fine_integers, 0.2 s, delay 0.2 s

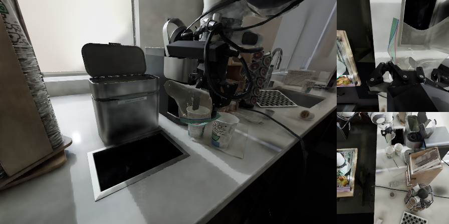R 505 191 164, 1 -1 -100, 100 1 1, 60. Camera 277 484 320, 73 -54 -42, -57 -82 5
50478,19072,16397,21954,22226,-23,6036

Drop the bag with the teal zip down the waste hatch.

59063,30745,11848,22532,21877,5,1958
